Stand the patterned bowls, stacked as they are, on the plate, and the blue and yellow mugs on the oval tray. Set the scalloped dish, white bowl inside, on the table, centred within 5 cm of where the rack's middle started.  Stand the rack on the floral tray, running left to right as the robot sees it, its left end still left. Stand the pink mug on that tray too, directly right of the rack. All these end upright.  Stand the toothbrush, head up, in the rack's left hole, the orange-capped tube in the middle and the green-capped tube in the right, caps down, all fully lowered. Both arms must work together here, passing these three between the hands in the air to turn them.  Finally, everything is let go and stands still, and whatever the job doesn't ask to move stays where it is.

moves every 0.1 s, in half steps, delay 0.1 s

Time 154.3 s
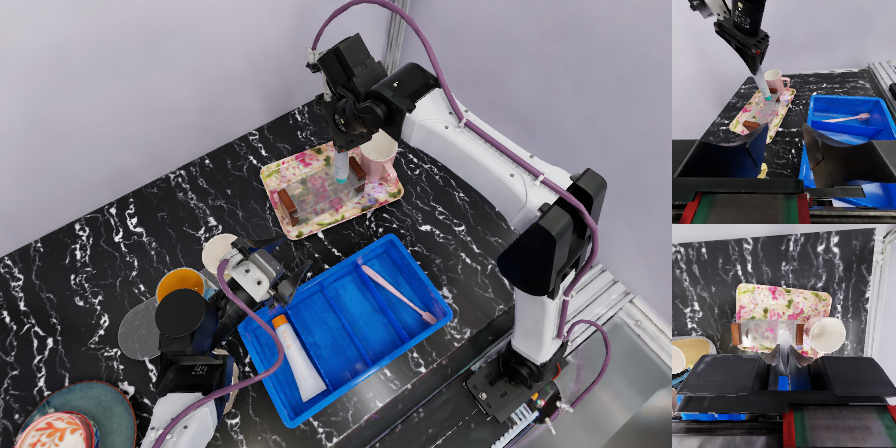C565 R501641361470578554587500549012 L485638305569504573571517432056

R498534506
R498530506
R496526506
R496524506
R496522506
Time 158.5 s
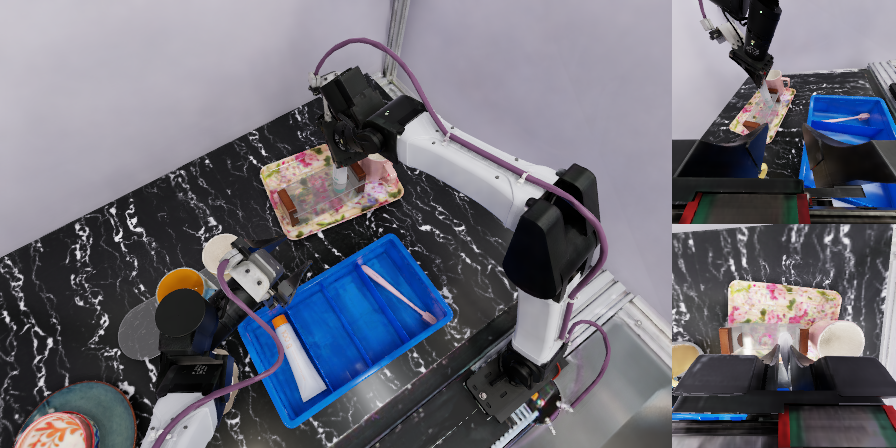C565 R500655362469578555587500549022 L485637305568504573571518432056

R523470464 L413504489532494528500
R518444469 L423508484526496524500
R521408460509502507500 L428508477528496526500
R525380454513502511500 L436502473530500528500
R523384456513502511500 L446502470528500526500
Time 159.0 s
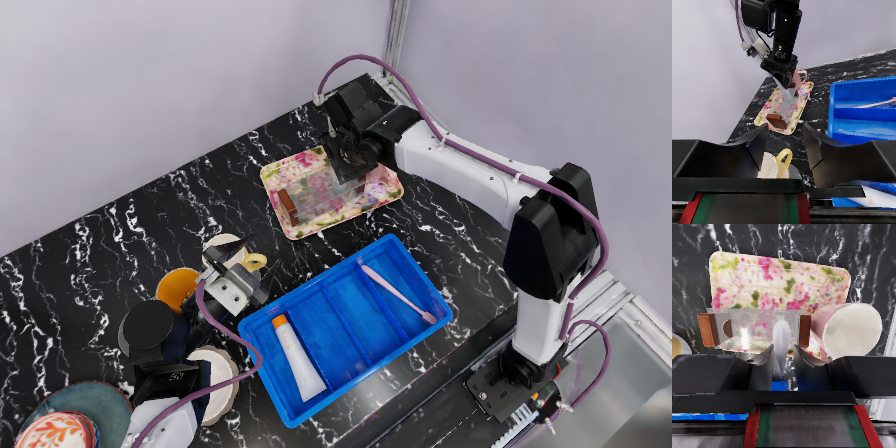C565 R505660356474583549587498549030 L472638306564501577571536440056

R507398437511502509510 L440496470528500526500
R492422422506502506510 L441492468530500528500
R485444411502504502508 L445492466528500528500
R479456405498504502500 L445492464528498528500
R475458412498508502500 L449490462526498528500
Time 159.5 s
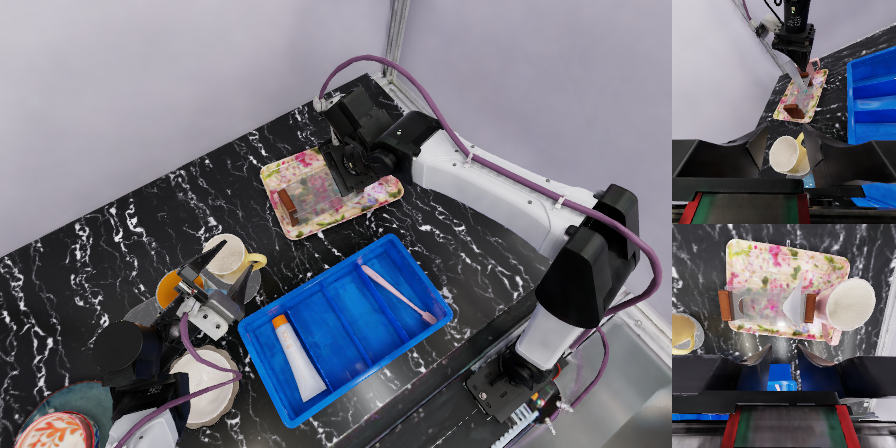C565 R505652344474583549586497551040 L460639303562499579566555449056

R473462414498510502500 L451488462526498528500
R479460431500510504500 L463486465522500522500
R479460429500512504500 L463484463524500524500
R477462430500512504500 L465486461524500524500
R472466420500512502500 L459488457524498526500
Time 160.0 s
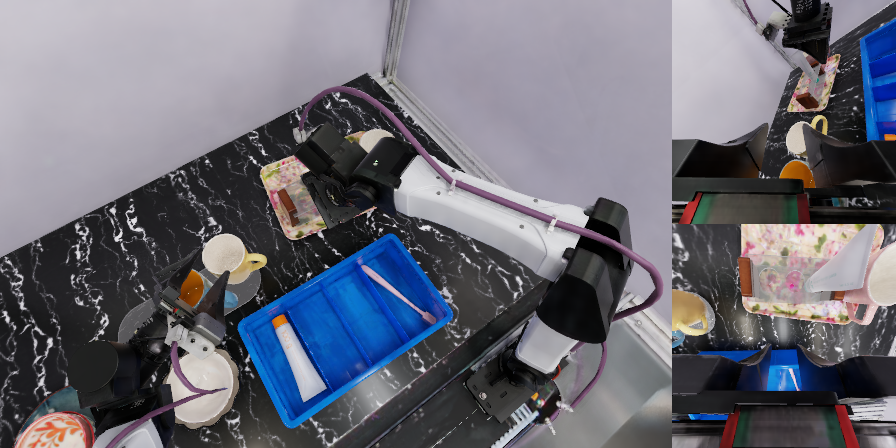C565 R500654329478587545586496551040 L451639300560497580558570459056

R473464432500510504500 L465486463520498523500
R471466434500510504500 L467484460520498525500
R469468436500512504500 L469484458522498524500
R463470429500512502500 L462488453522498526500
R463470437500510504500 L469492458518498523500
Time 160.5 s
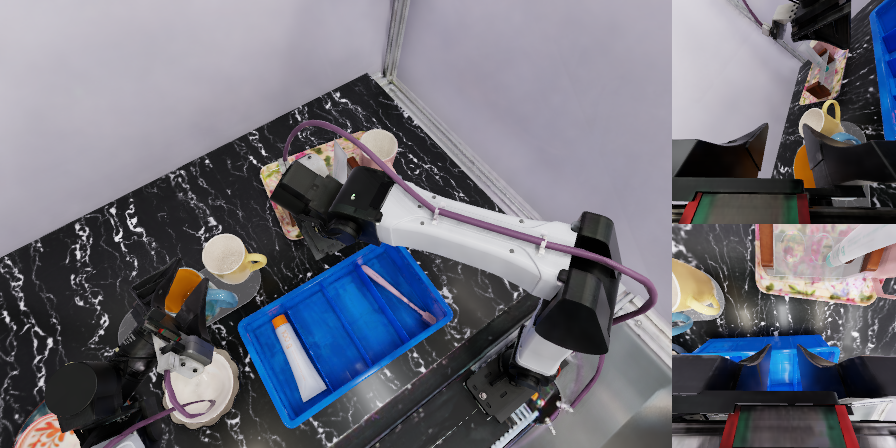C565 R495656314482589541587494550040 L444638296558495581549582470056

R465472436498510502500 L471492458518498525500
R469472438498512502500 L475492458518498525500
R465472428498512502500 L470492452520498527500
R469472436498510502500 L473492458516498523500
R471474432498510502500 L475492456516498525500
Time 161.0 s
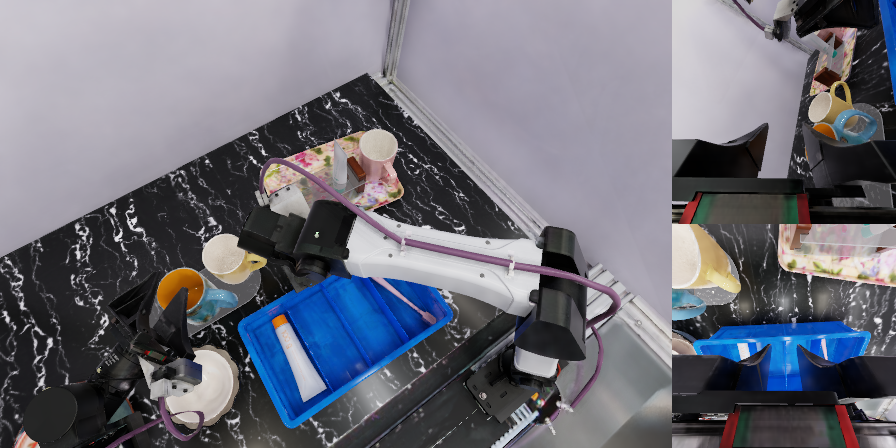C565 R488659300486592537587493549040 L436637291556494583538591481056

R469474434498512500500 L477492456516498525500
R466474424496512500500 L474492450518496527500
R471474434498510502500 L479494455516496523500
R475476432496510500500 L483494455514496523500
R479472439496510500500 L487494457514498523500
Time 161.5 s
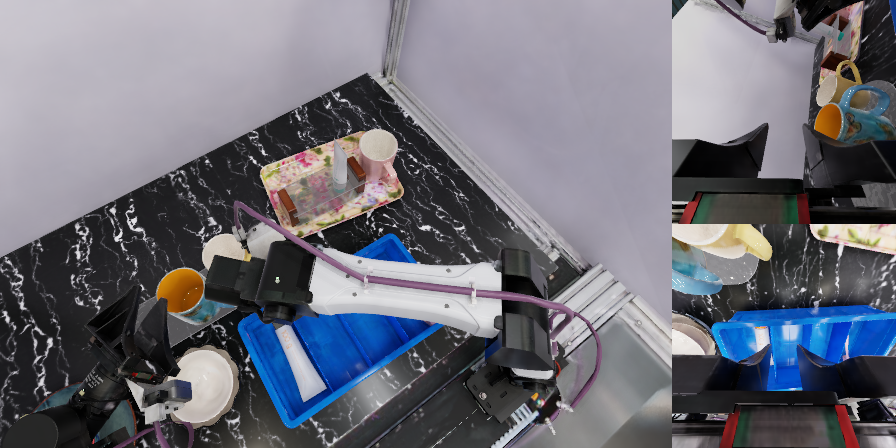C565 R482661287491594533587491548040 L431636286554493584525596492056

R473470440496510502500 L485494457514498523500
R479474439496508502500 L485496461511498519500
R488472449496508502500 L489500467507498516500
R489470459496508502500 L496502468505498512500
R489466465496508504500 L496504472503498510500
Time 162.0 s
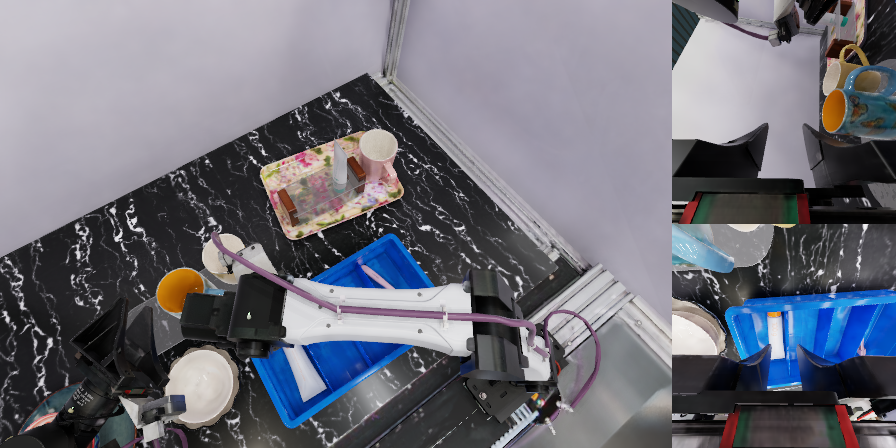C565 R478663277494595532588490547040 L427635282553492584513599501056

R490466469496506504500 L496502472503498508500
R494468468496504504500 L496502474503500508500
R496468468496504504500 L496502474
R494468468496504504500 L498504474500500504500
R492468469496504504500 L498506476500498504500
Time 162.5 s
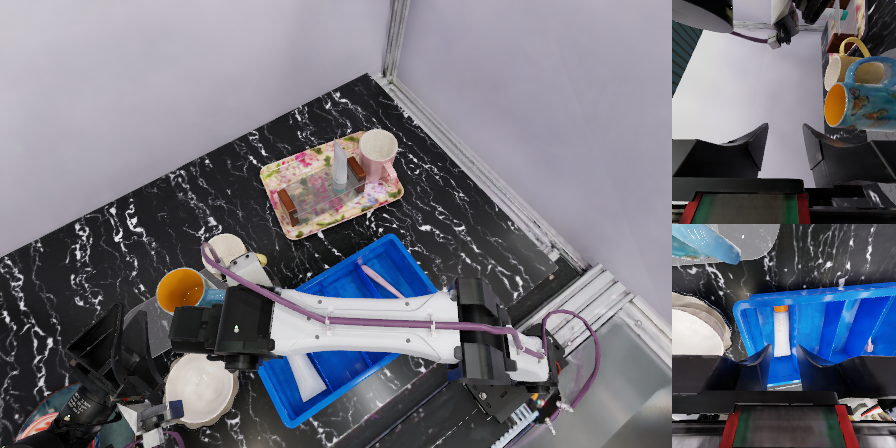C565 R476663274496595531589489545040 L426634280553492584508600504056

R494466474496504506500 L498508478
R498466480498504506500 L498506480
R501464484498502506500 L499506482
R501464486498502506500 L501508484
R501464486498502506500 L501508484
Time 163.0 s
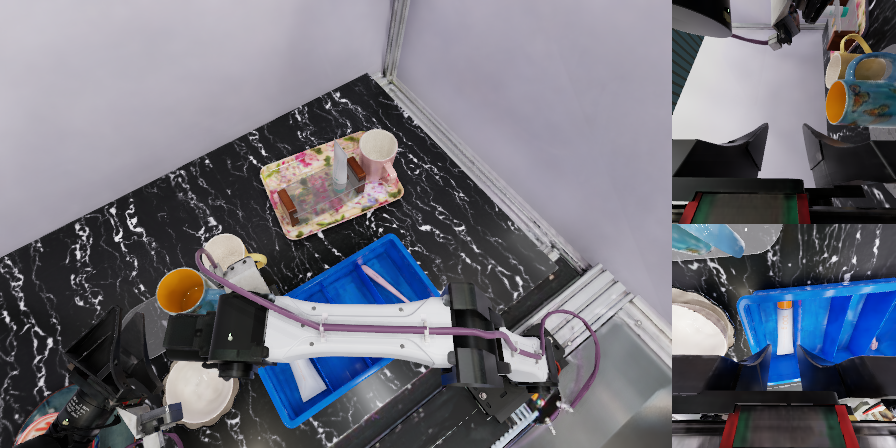C565 R475664272496595530589489545040 L426634279553492585505600506056

R499464486498502506500 L501508484
R499466488498502506500 L501506486
R499472492 L501502492
R502482498 L502504498
R502486500 L500506500
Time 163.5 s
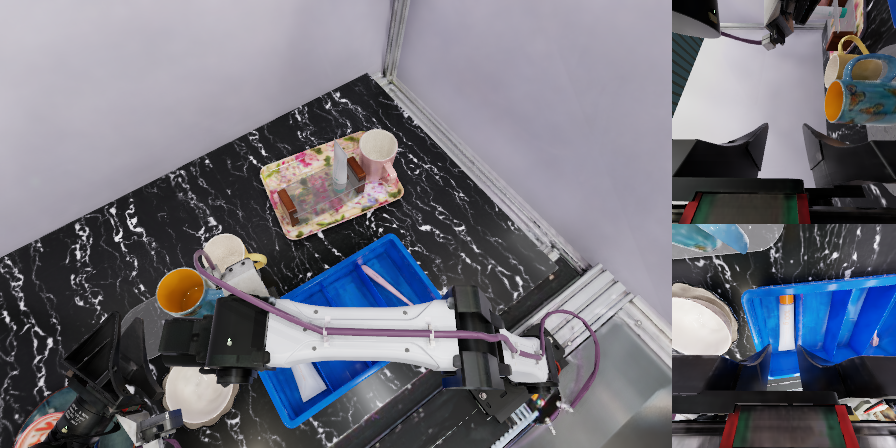C565 R475661270496595529589490544040 L426634277553492585505600506056

R498486502 L498508500
R498488502 L498508500
R498488502 L498506500
R498490502
R498494502
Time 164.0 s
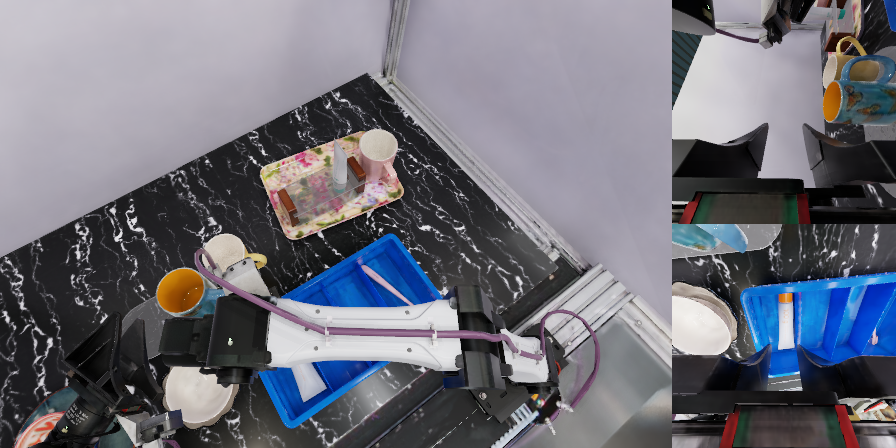C565 R475660270495596529589491544040 L426635277553493585506600505056

hold
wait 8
R500518498496498494500
R498534498491498491500
R498548496489498487500
R498562498491498483500
